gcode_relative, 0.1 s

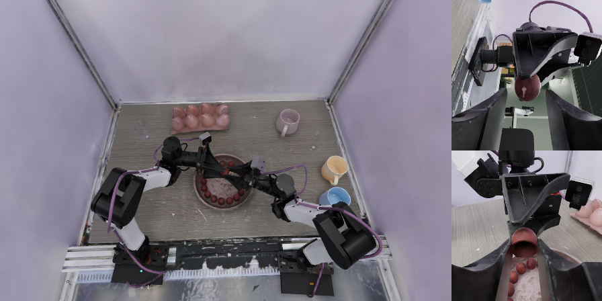R 259 -7 224, 30 94 18, 95 -31 0, 29. L 266 18 219, -6 -100 -1, 2 -1 100, 49. Camera -105 -13 1002, 50 2 -86, 5 -100 0

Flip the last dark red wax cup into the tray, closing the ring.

T1 G91 G1 X0.0 Y0.0 Z0.0 A0.0 B0.0 C0.0 S23.0
T2 G91 G1 X0.4 Y0.3 Z-0.1 A0.0 B0.0 C0.0 S48.3
